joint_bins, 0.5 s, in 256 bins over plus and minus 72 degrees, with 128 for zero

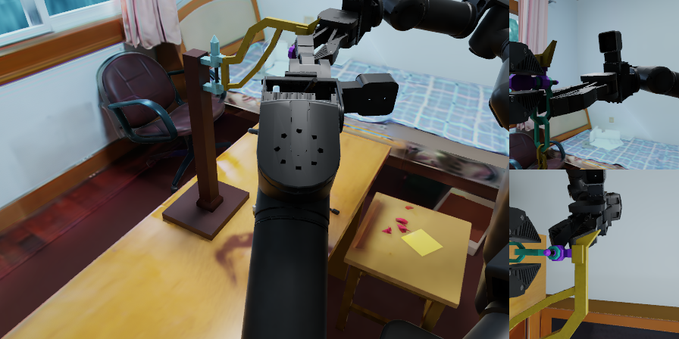R joints -107 -66 88 -108 -94 17 48, 441 -25 494, 0 98 -18, 100 0 1, 27. L joints -72 68 -44 -132 9 2 -26, 426 20 528, 51 -86 0, 0 0 -100, 20. Camera 149 592 760, 43 -66 -61, -84 -55 0

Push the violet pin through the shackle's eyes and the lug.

127 125 128 129 129 129 132 63 128 128 128 128 128 128 128 40
